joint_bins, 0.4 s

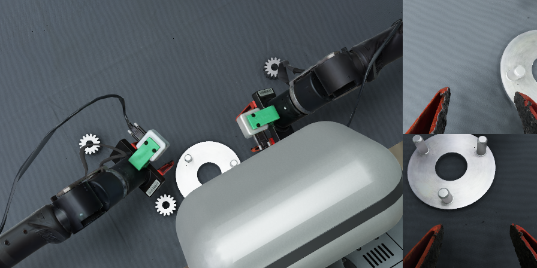R joints 3 127 -41 -42 -47 4, 254 -102 61, 6 65 -76, 99 -10 -1, 60. L joints -6 133 -49 46 46 -15, 310 77 60, 16 -63 -76, -97 -26 1, 59. Camera 169 62 1031, 13 -8 -99, -51 -86 0

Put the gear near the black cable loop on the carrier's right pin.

135 121 116 156 136 98 165 124 122 122 120 122 134 164
